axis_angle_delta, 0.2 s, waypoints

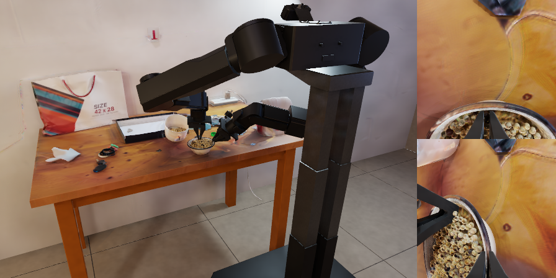R 372 150 50, 53 53 -67, -6 -76 -65, 3. L 420 200 49, 6 -2 -100, -36 -93 0, 4. Camera -758 692 598, 83 -38 -40, -41 -91 0

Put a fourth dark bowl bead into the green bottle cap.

right gripper: 0.0
left position: 0.1 -0.4 2.3; rotation: -0.21 0.47 -0.86 0.4; gripper: 0.0
